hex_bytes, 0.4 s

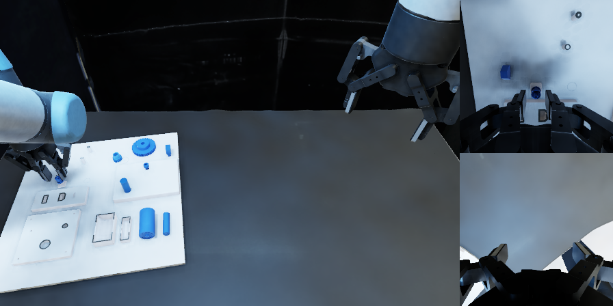R 210 283 325, -1 100 0, 77 1 -63, 85. L -412 543 449, 0 100 -1, 99 0 15, 26. Camera 597, -1 73 68, 100 1 0

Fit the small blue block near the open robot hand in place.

80080080080080080000191365A8327FE80079FB2E
